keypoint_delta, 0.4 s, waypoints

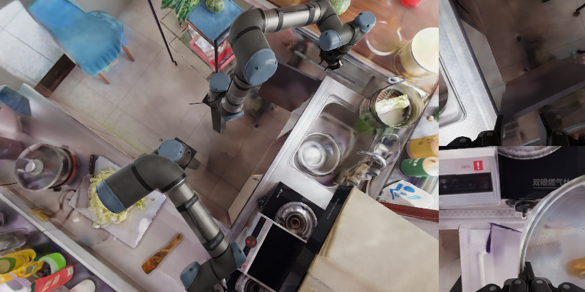R -20 1000 -423, -1 100 1, -55 0 -83, 4. L 560 1001 597, -1 100 0, -59 0 81, 40. Camera 1888, 0 99 16, 100 0 0

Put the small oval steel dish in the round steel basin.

R536486541497500496505500501 L500500500497500503502500496
